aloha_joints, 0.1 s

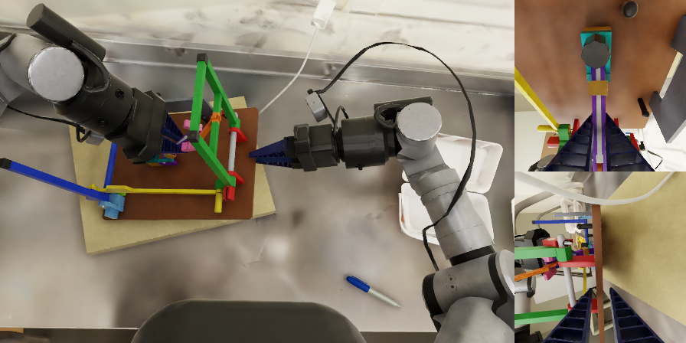R joints -49 -49 33 -66 -128 75 -87, 421 -86 157, 3 92 -39, -2 -39 -92, 25. L joints -74 57 -61 -81 118 65 -29, 429 50 165, -4 -60 -80, 100 -6 -1, 15. Camera 142 10 878, 32 -13 -94, 1 -99 14
[-1.295, 1.002, -1.065, -1.410, 2.053, 1.130, -0.497, 0.14, -0.857, -0.857, 0.578, -1.148, -2.226, 1.316, -1.519, 0.24]

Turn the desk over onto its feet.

[-1.295, 1.002, -1.065, -1.410, 2.053, 1.130, -0.497, 0.00, -0.860, -0.831, 0.590, -1.159, -2.211, 1.286, -1.510, 0.25]
